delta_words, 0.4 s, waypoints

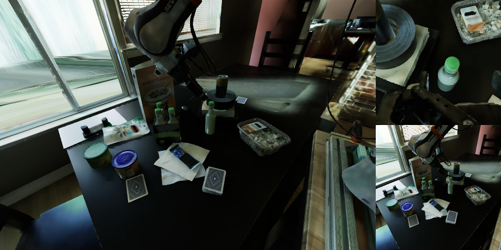R 54 256 556, 66 75 9, 14 0 -99, 85. Camera 463, -2 59 81, 100 4 0

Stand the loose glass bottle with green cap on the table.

R left 7 down 6 away 1 tipright 1 close 1
